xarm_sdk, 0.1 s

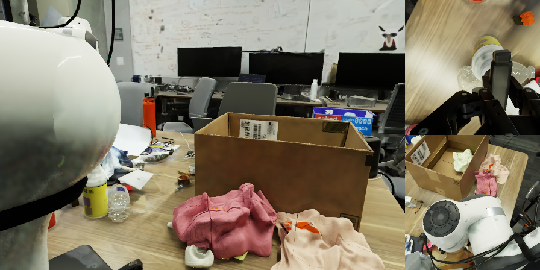R 299 506 227, -1 -1 -100, 51 86 -1, 27. Camera 8 -257 469, 68 68 -27, 71 -71 0
arm.set_servo_cartesian([299.4, 506.5, 227.5, -179.4, -0.2, 149.3])
arm.set_gripper_position(262)

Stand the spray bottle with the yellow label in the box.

arm.set_servo_cartesian([299.3, 506.8, 223.7, -179.6, -0.1, 149.5])
arm.set_gripper_position(0)
